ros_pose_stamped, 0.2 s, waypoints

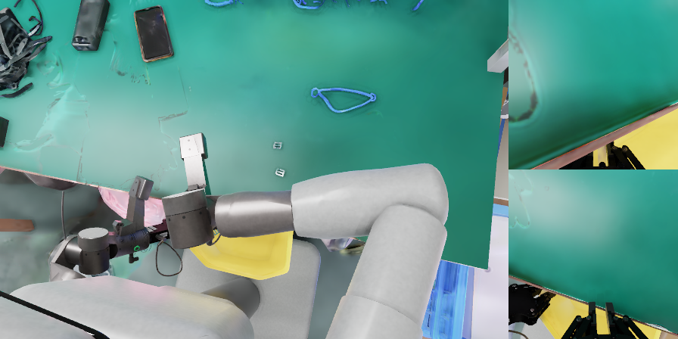R 253 29 52, 23 8 -97, 35 -94 0, 12. L 194 118 -91, 39 -56 -73, -16 -82 55, 14. Camera 175 -166 873, 19 16 -97, 21 -97 -12
right_pose: {position: {x: 0.2533, y: 0.0294, z: 0.0522}, orientation: {x: -0.977, y: -0.176, z: -0.120, w: 0.021}}
right_gripper: {position: 0.0120}
left_pose: {position: {x: 0.1938, y: 0.1181, z: -0.0914}, orientation: {x: 0.929, y: -0.019, z: 0.216, w: 0.299}}
left_gripper: {position: 0.0144}

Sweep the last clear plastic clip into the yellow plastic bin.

right_pose: {position: {x: 0.2869, y: 0.0162, z: 0.0522}, orientation: {x: -0.976, y: -0.179, z: -0.122, w: 0.023}}
right_gripper: {position: 0.0122}
left_pose: {position: {x: 0.1936, y: 0.1187, z: -0.0906}, orientation: {x: 0.929, y: -0.019, z: 0.215, w: 0.299}}
left_gripper: {position: 0.0000}
